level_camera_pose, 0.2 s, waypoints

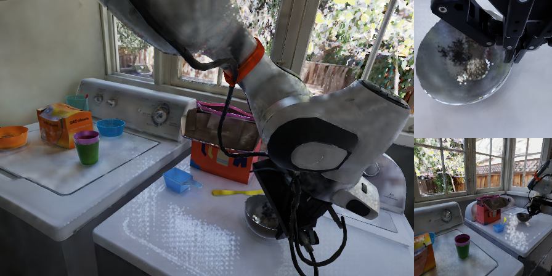R 199 365 365, -8 97 24, 24 26 -94, 3. Camera 424, 4 39 92, 100 -10 0
R550591341492597524524526406003

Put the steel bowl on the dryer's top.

R552593342494597525524525406042
